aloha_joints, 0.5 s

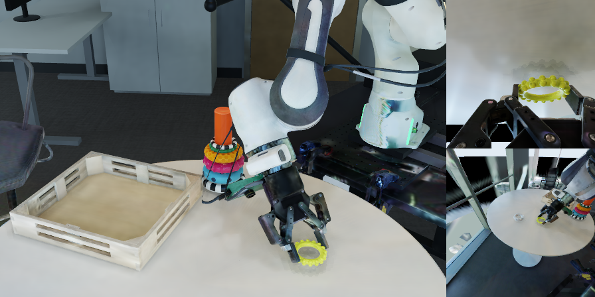R joints -16 34 23 -118 58 148 -122, 595 166 24, 14 63 -76, -97 24 3, 65. Camera 1247 583 655, -63 -62 -47, -70 71 0
[-0.279, 0.596, 0.409, -2.065, 1.007, 2.588, -2.134, 0.74]

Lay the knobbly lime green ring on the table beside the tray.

[-0.267, 0.637, 0.411, -2.038, 1.008, 2.619, -2.161, 0.29]
